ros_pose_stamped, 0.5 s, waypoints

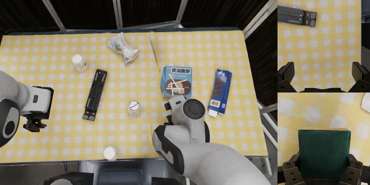R 351 -257 70, 0 -1 -100, 39 -92 1, 59. L 325 250 302, -2 -2 -100, -100 -2 2, 85. Camera 209 -91 1012, 29 2 -96, 6 -100 0
right_pose: {position: {x: 0.3510, y: -0.2574, z: 0.0699}, orientation: {x: 0.980, y: 0.199, z: 0.000, w: 0.004}}
right_gripper: {position: 0.0586}
left_pose: {position: {x: 0.3253, y: 0.2504, z: 0.3017}, orientation: {x: 0.713, y: -0.701, z: -0.003, w: 0.014}}
left_gripper: {position: 0.0849}

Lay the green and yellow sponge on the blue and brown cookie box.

right_pose: {position: {x: 0.3518, y: -0.2545, z: 0.0746}, orientation: {x: 0.980, y: 0.199, z: 0.001, w: 0.002}}
right_gripper: {position: 0.0185}
left_pose: {position: {x: 0.3266, y: 0.2497, z: 0.2994}, orientation: {x: 0.716, y: -0.698, z: -0.003, w: 0.014}}
